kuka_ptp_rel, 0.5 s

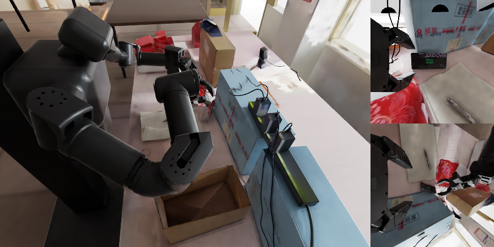R joints -75 -37 71 -130 -75 72 -15, 407 56 189, 39 49 -78, 92 -15 37, 108. L joints -20 54 -20 -85 -28 -26 -45, 534 270 52, 55 -48 -69, -62 32 -72, 85. Camera 242 -593 788, 12 68 -72, 98 -17 0

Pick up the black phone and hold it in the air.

L: PTP_REL {A1 -0.53, A2 -1.62, A3 -0.82, A4 -0.07, A5 -2.55, A6 2.33, A7 0.69}
L: GRIP(84.2)
